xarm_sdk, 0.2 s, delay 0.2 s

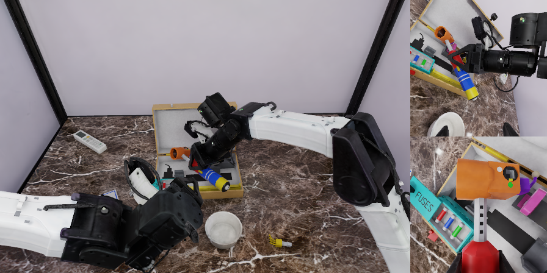R 381 29 92, 19 52 -83, 62 -72 -31, 31. L 192 44 212, 88 -29 -38, 12 -65 75, 53. Camera -169 -1 663, 76 0 -65, 0 -100 -1
right.set_servo_cartesian([381.0, 29.0, 92.2, -159.5, -27.5, 30.6])
right.set_gripper_position(279)
left.set_servo_cartesian([191.9, 44.0, 212.0, 116.8, -32.3, 56.8])
left.set_gripper_position(475)

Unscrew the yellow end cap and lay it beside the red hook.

right.set_servo_cartesian([370.7, 20.8, 138.6, -151.9, -23.5, 5.1])
right.set_gripper_position(150)
left.set_servo_cartesian([194.2, 43.7, 212.5, 117.4, -31.2, 56.6])
left.set_gripper_position(474)
